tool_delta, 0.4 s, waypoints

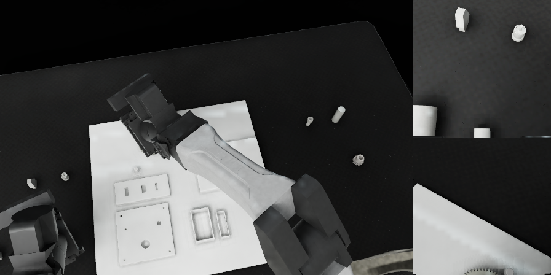R -126 729 367, -44 74 51, 75 0 66, 30. L -287 744 141, -31 76 57, 88 1 47, 12. Camera 763, 0 89 46, 100 0 0

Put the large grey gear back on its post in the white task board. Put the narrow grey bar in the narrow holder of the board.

R500500501500500500518 L500500500500500500488
